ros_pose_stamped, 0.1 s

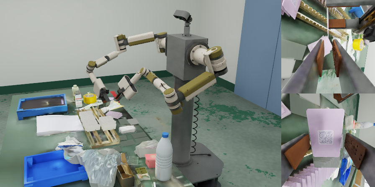R 547 -112 148, -25 75 -61, -2 62 78, 62. L 472 -105 169, 48 -44 -76, 25 -76 60, 14. Camera 941 1678 880, -32 -88 -34, -94 34 0
right_pose: {position: {x: 0.5466, y: -0.1117, z: 0.1478}, orientation: {x: 0.063, y: -0.894, z: -0.430, w: 0.111}}
right_gripper: {position: 0.0619}
left_pose: {position: {x: 0.4722, y: -0.1050, z: 0.1694}, orientation: {x: 0.917, y: 0.197, z: 0.202, w: 0.284}}
left_gripper: {position: 0.0135}

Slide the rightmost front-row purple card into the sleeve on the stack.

right_pose: {position: {x: 0.5466, y: -0.1117, z: 0.1479}, orientation: {x: 0.064, y: -0.894, z: -0.430, w: 0.110}}
right_gripper: {position: 0.0506}
left_pose: {position: {x: 0.4817, y: -0.1065, z: 0.1627}, orientation: {x: 0.917, y: 0.193, z: 0.200, w: 0.284}}
left_gripper: {position: 0.0000}
